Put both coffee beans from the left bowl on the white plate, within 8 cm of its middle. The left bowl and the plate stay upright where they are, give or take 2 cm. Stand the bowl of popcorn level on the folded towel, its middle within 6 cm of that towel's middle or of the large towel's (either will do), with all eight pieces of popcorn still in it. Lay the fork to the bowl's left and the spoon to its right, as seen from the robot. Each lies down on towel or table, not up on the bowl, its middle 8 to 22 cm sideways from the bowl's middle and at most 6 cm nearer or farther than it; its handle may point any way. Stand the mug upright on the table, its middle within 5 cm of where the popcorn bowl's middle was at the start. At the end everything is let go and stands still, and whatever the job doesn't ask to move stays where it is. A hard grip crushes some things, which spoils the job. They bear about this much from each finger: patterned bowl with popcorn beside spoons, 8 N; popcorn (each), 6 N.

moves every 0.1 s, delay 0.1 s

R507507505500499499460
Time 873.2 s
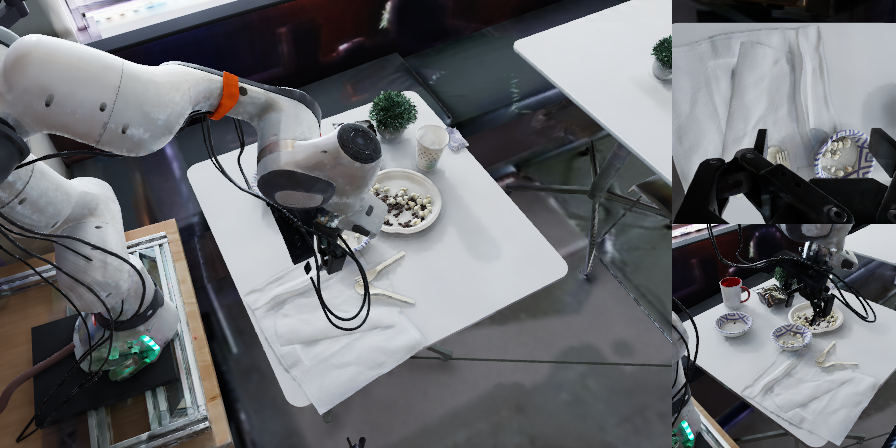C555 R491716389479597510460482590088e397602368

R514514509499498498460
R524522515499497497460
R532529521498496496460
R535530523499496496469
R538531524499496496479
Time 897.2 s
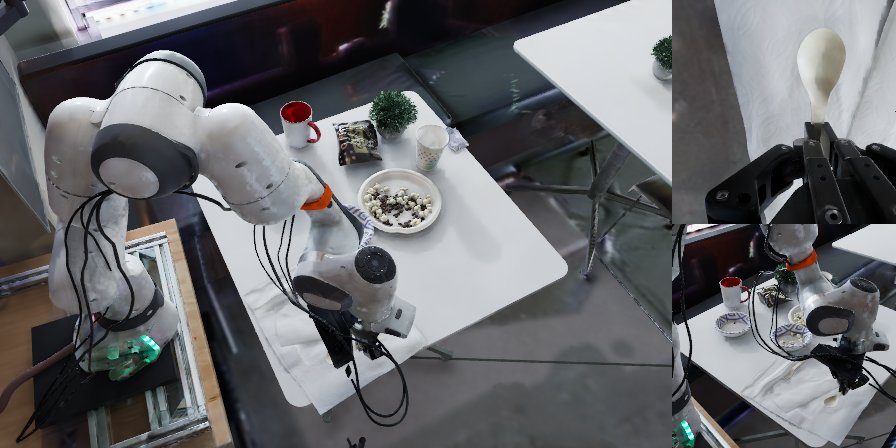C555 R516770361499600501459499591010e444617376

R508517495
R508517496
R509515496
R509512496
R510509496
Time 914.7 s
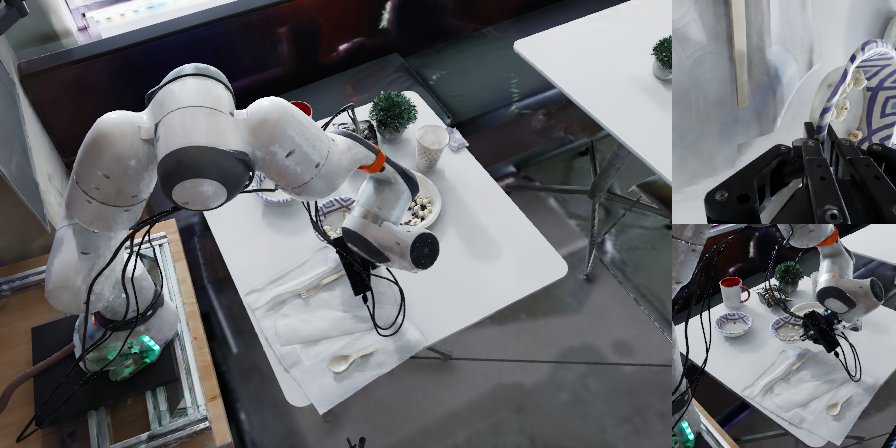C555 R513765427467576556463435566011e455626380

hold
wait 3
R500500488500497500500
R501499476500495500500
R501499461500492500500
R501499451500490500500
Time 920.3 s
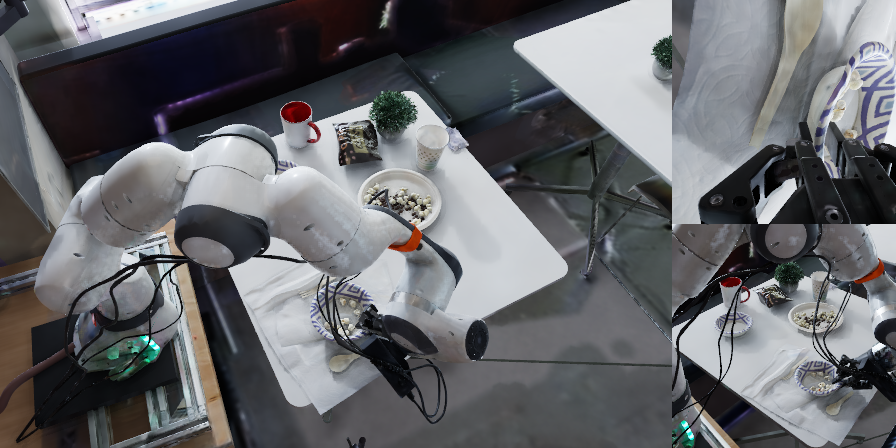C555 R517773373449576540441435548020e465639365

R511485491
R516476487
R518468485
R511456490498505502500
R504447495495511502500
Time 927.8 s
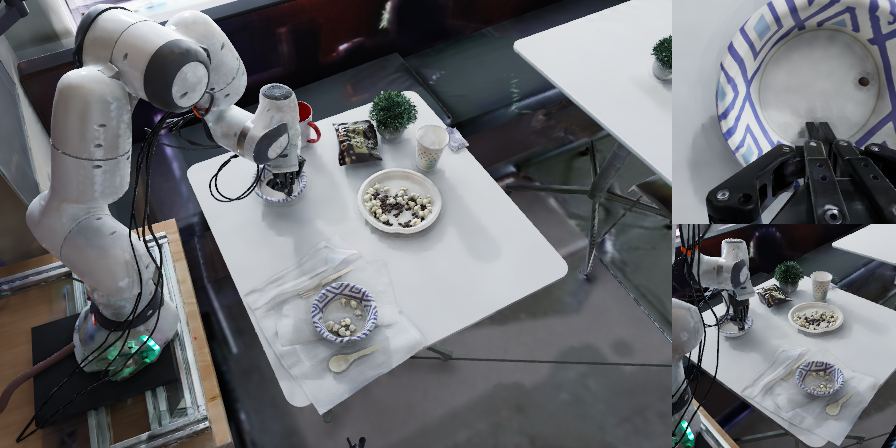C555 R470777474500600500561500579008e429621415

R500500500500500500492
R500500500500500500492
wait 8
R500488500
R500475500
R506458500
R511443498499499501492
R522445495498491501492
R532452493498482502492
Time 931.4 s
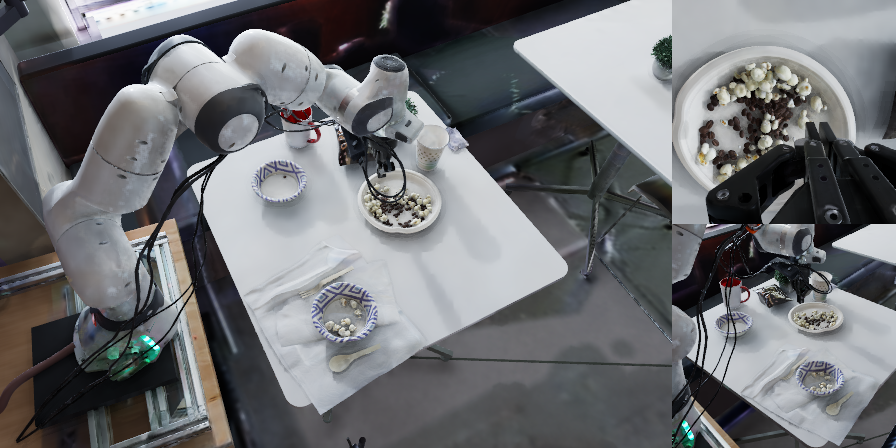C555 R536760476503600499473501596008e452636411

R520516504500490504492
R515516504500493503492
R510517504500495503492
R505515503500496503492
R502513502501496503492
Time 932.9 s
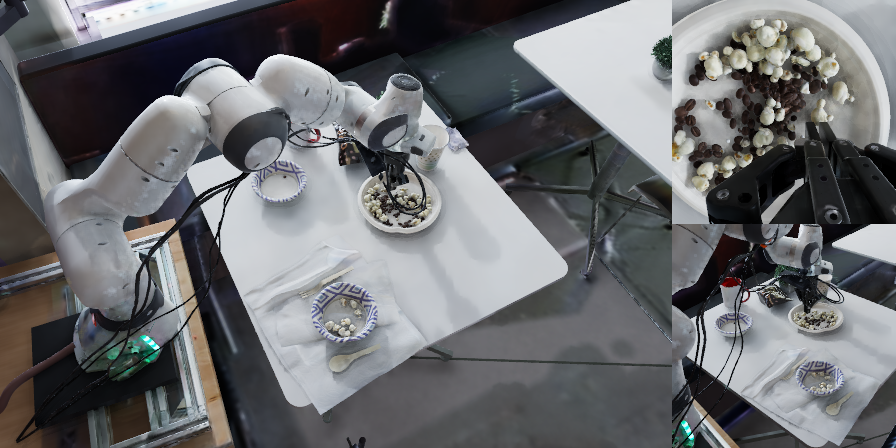C555 R541773476501600498466502594008e459648414

R502497503502498501492
R502497503502498501492
R501498502502498501492
hold
R499500501501499501514
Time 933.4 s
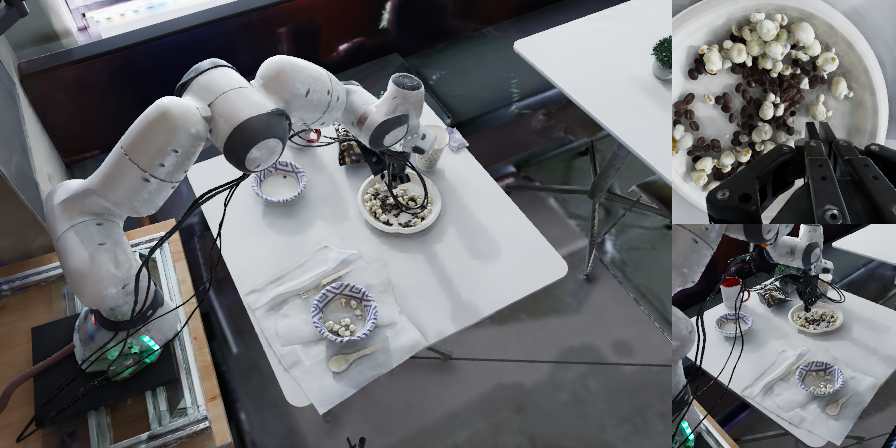C555 R542772476501600499465501594008e460648413

R499500501501499501507
R499500501500500501507
hold
hold
hold
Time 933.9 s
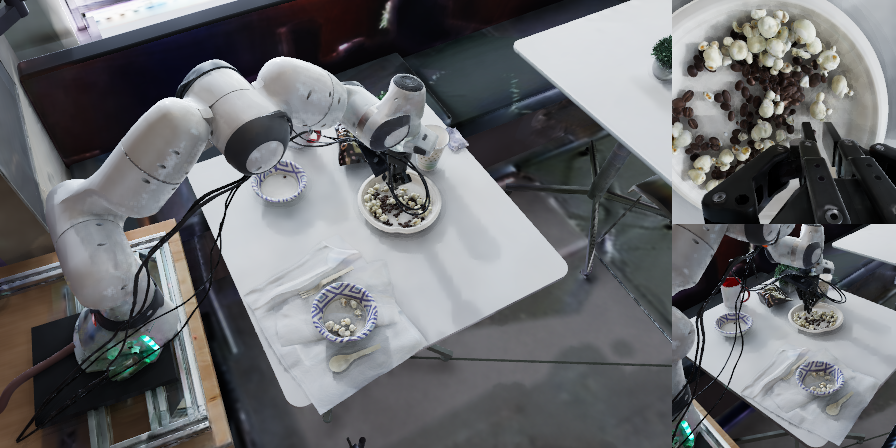C555 R542773477500600500464500593015e460649413

R498500500
R498500500
R498499500
R498499500
hold
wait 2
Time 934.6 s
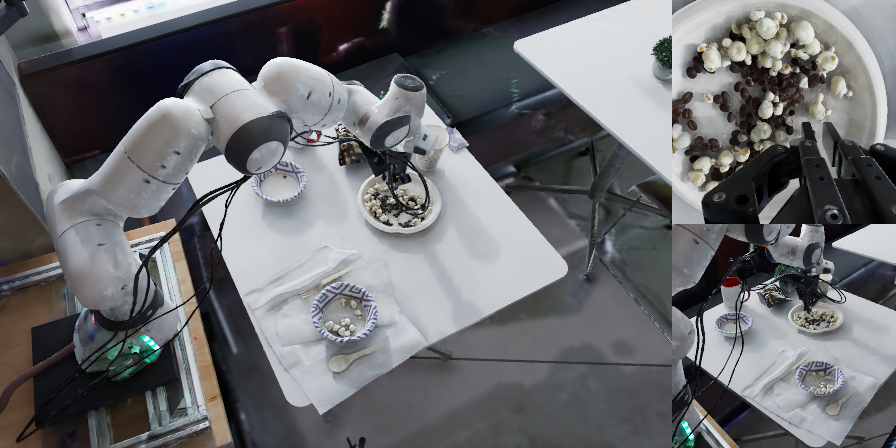C555 R541773477499600500465500594015e460649413

hold
hold
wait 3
R500489499500499500500
R499478499
R489462500500496500519
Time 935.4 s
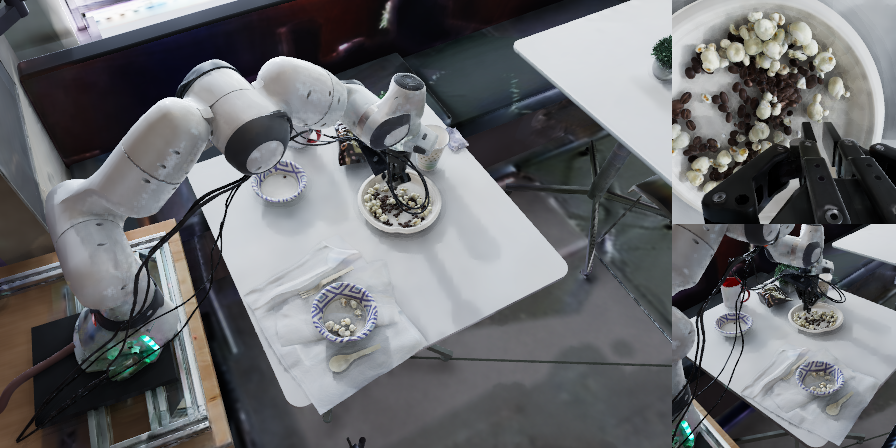C555 R542772477499600499464500593015e459647413

R478450501500493500519
R463453502500488500517
R450463500500484500508
R446476496500483500500
R444487494499483500500
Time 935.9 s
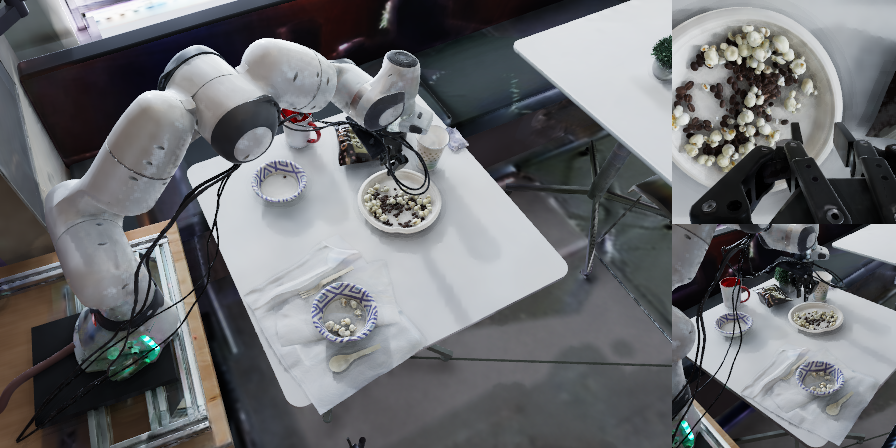C555 R533758481499600500453500588034e454639412

R445493493500483499500
R445496495500483498500
R445496496501483497500
R445495496501482496500
R446494496501482496500
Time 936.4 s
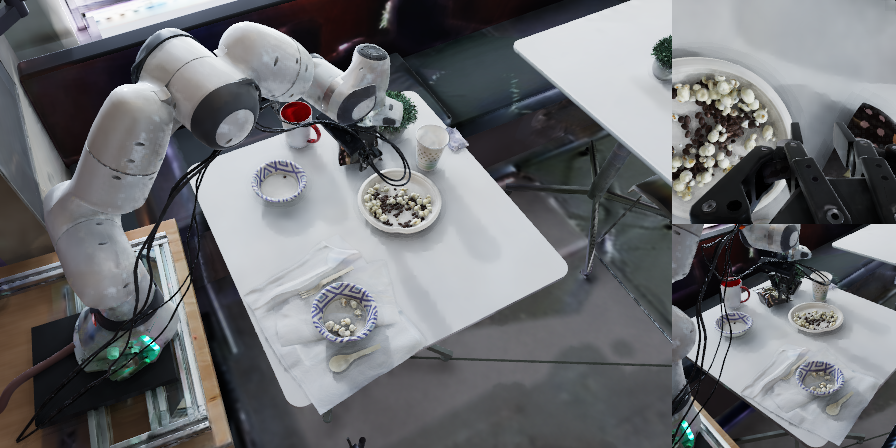C555 R516758483496600499439498579034e448631410

R446493496501482496500
R447493496501482496500
R448494496501482496500
R448494496502482496500
R448494496502482496500
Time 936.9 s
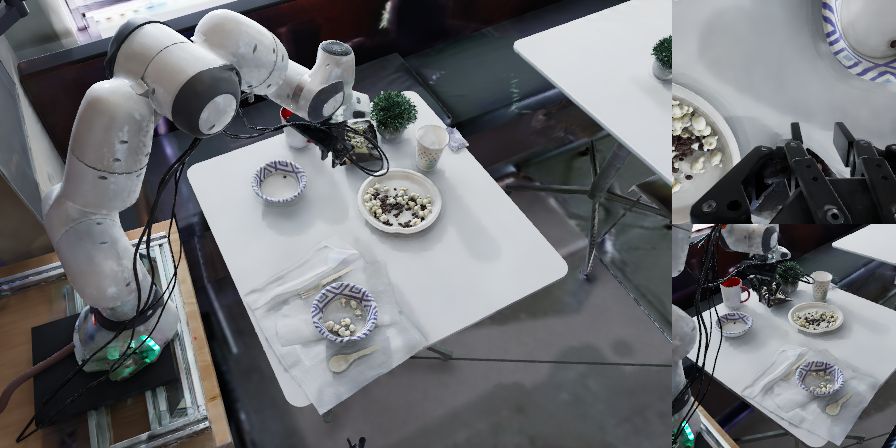C555 R495758486496600498423498564034e440624409

R448494496502482495500
R449497496502481495500
R449500497502479496500
R456502496502481496500
R464509495502484496500
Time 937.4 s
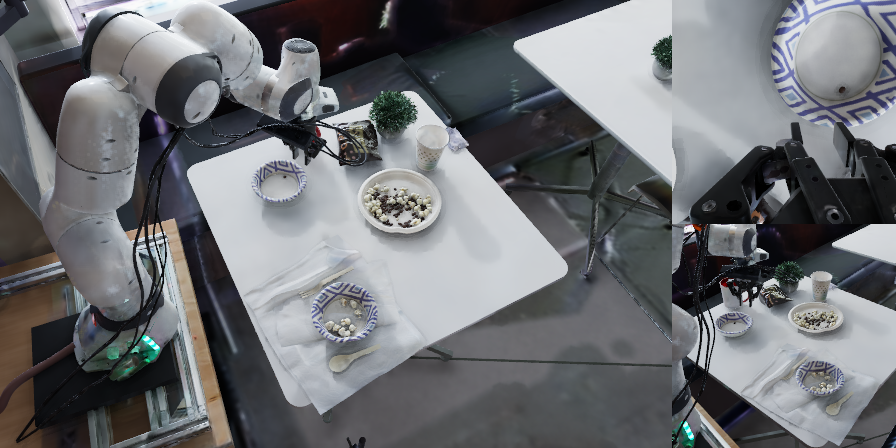C555 R476759488496600498412498547034e435620409

R473513495502487496500
R479515495502489496500
R483514496503490497500
R488511498503492497500
R492512498503493497500
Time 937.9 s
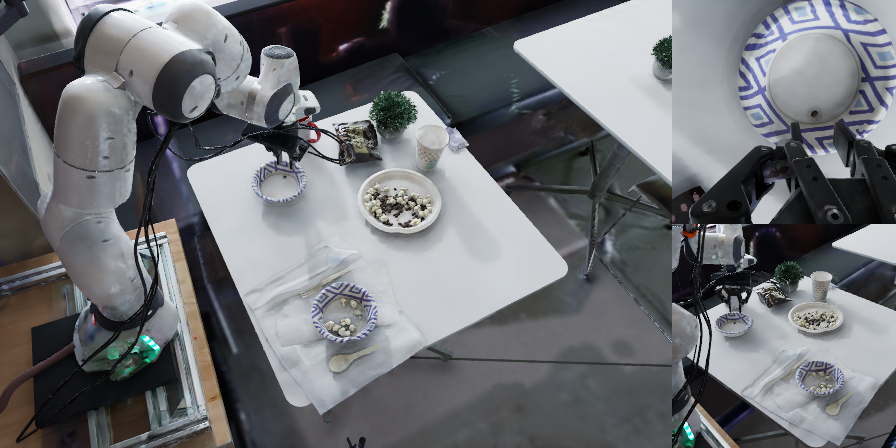C555 R468764487498600497407499537034e433620410

R495512499503494497500
R497513499503495498500
R498513499503495498500
R498513499503496498500
R499512500503496497500
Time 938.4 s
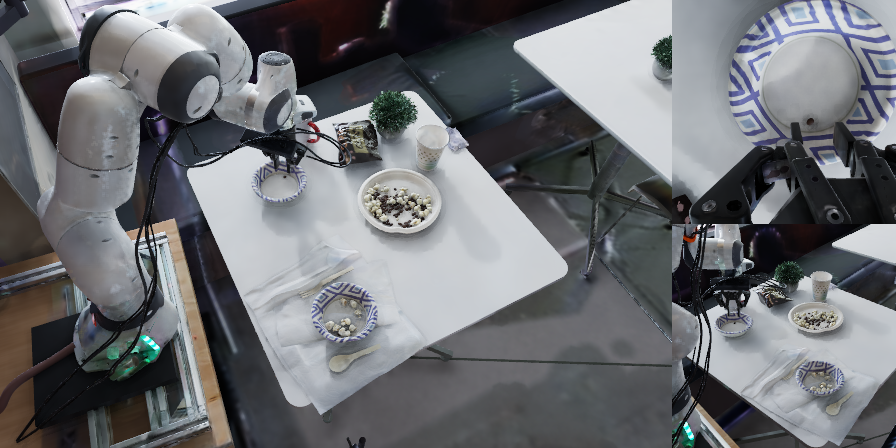C555 R467767487498600497406499535034e434621411

R499510500503496497500
R499507500502496497500
R499504500502497498500
R499502501503497498500
R500502501503497497500
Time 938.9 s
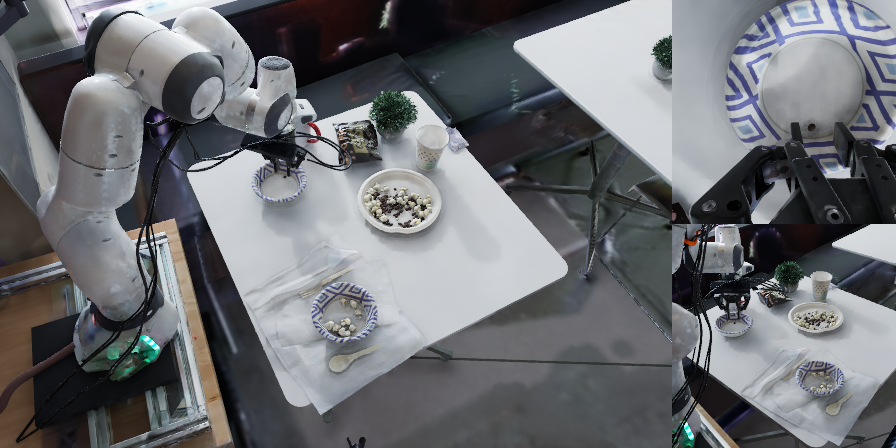C555 R467769487498600497406499533034e435622412

R500502501503497497500
R499502499502498498500
R498501498
R498500499
hold
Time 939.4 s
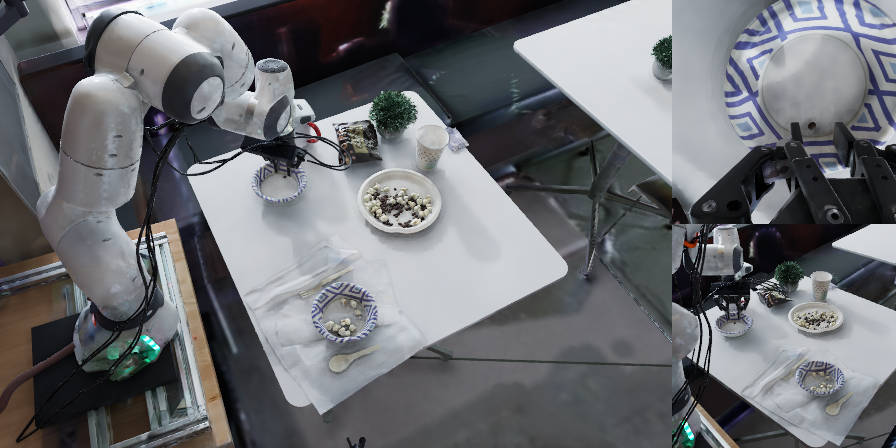C555 R467770487500600500405500531034e435622412

hold
R500498499
R500498499
R500498499
R500498499
R500498499
R500498499
R500498499
R500498499
hold
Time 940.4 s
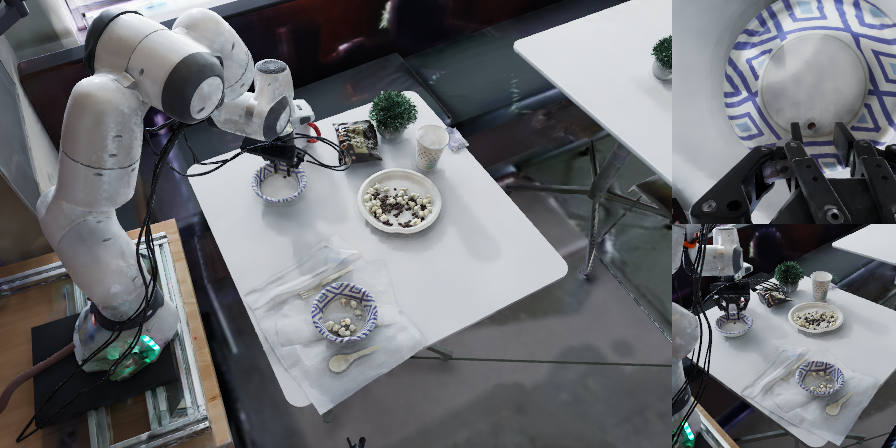C555 R467770487500600500405500531034e435622412

hold
hold
hold
hold
R500505499500499500488
R500509499500499500488
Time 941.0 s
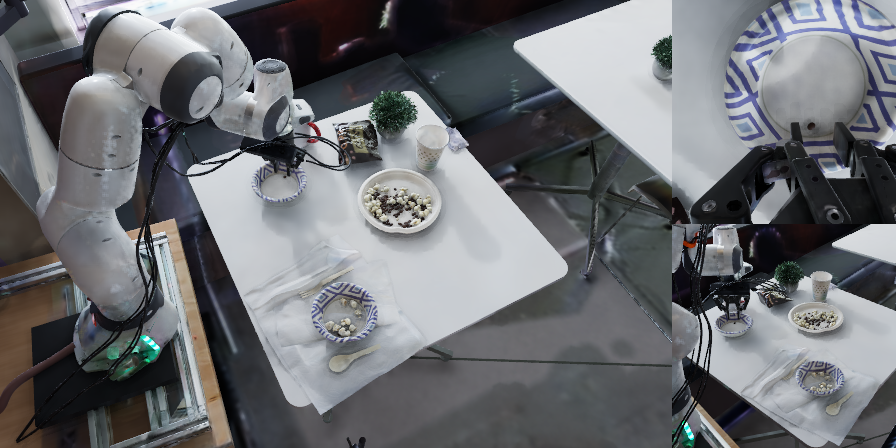C555 R467770487500600500405500531032e434622412

R500512499500499500490
R500514501
R500515503
R500517505
R500518506
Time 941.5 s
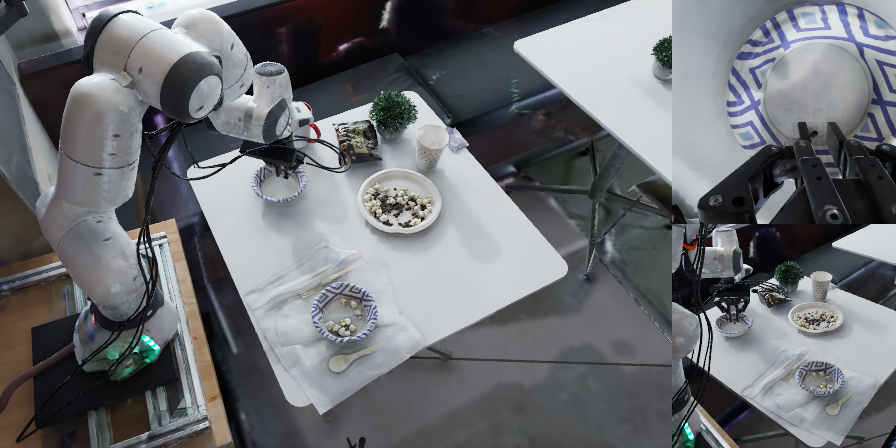C555 R467772485501600499405501530022e435622413

R500517506
R501516506
R501513507
R502511507
R502510507
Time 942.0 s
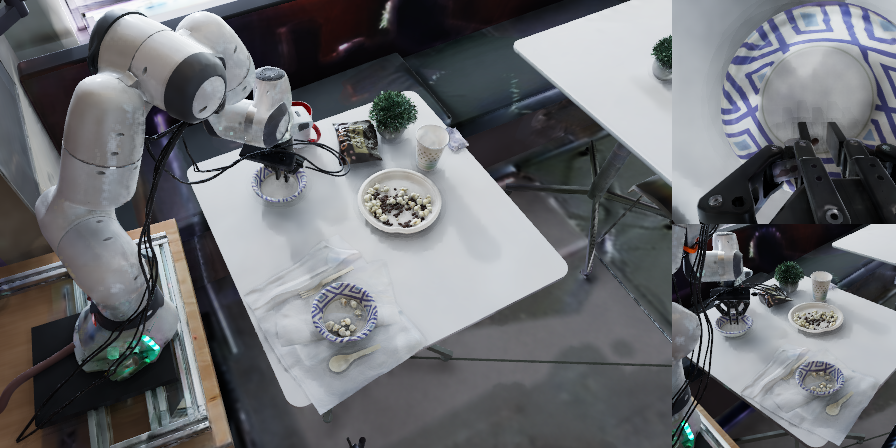C555 R466774485501600499405501530022e435624414

R502509507
R502509507
R502509507
R502508507
R502506506
R502504505
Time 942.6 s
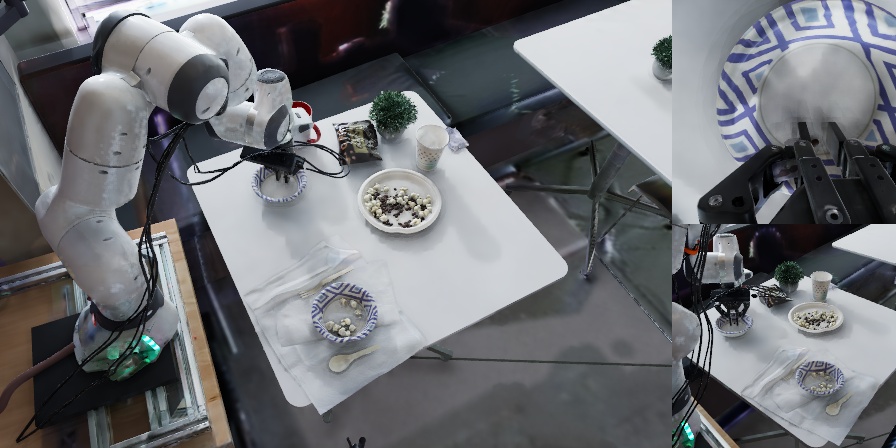C555 R466776486500600500405500530022e436625415

R502501503
hold
hold
hold
R499499498
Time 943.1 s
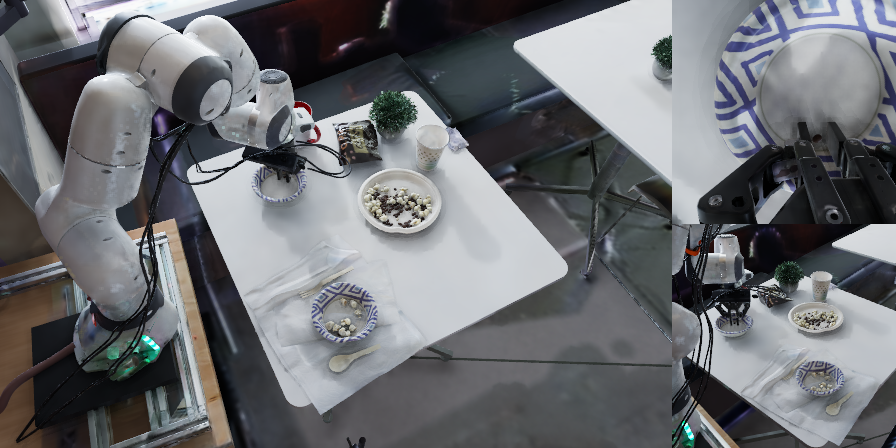C555 R467777487500600500405500530022e437626416

R499499498
R499499498
R499499498
R499499498
R499499498
R499499498
R499499498
R499499498
R499499498
R499499498
R499499498
R499499499499500500478
R499499499499500500478
R499499499499500500480
R499499499499500500490
R499499499499500500494
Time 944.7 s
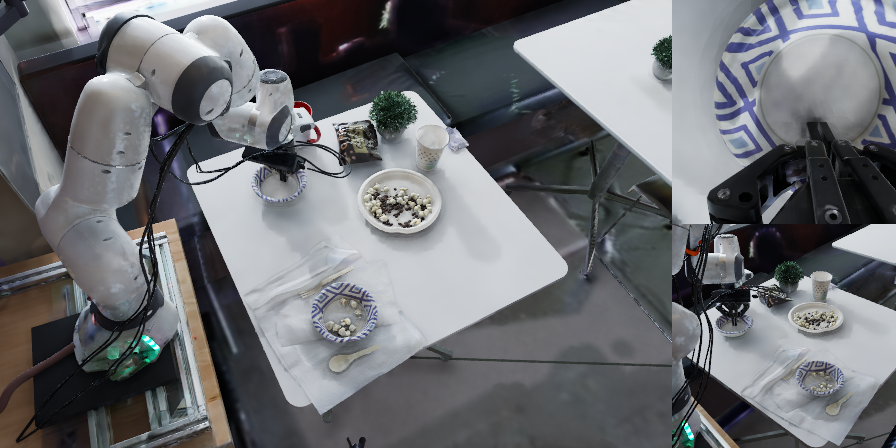C555 R467777487500600500405500530006e437626415

R499499499499500500494
R499499499499500500494
hold
hold
hold
hold
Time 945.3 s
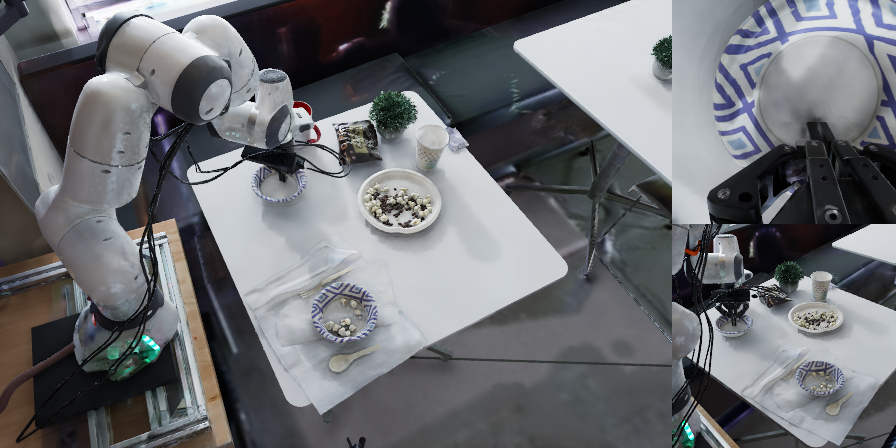C555 R466777487500600499405500530006e436625415

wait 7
R501489500
R501477500
R509458499
R514444498
R526451495501501502494
R535464493
